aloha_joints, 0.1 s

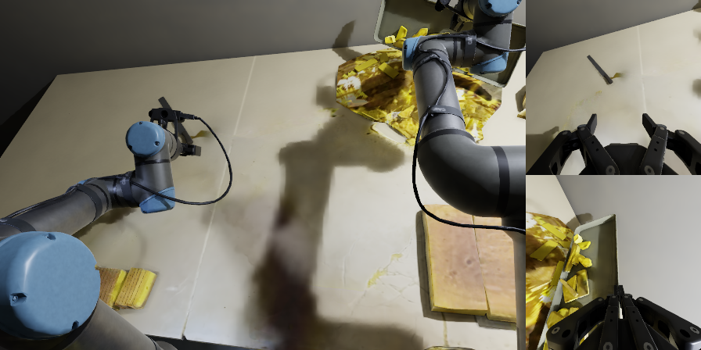R joints -90 -152 -35 -30 94 -64, 1039 -436 256, 82 8 -57, 54 -44 72, 5. L joints -80 -98 -122 -15 101 13, 601 339 191, 55 27 -79, 8 -96 -27, 87. Camera 0 -199 937, 54 28 -79, 16 -96 -23
[-1.401, -1.705, -2.122, -0.263, 1.771, 0.224, 0.99, -1.570, -2.652, -0.603, -0.521, 1.632, -1.120, 0.05]

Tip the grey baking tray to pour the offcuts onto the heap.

[-1.401, -1.705, -2.122, -0.263, 1.771, 0.224, 1.00, -1.576, -2.692, -0.600, -0.393, 1.712, -1.257, 0.00]
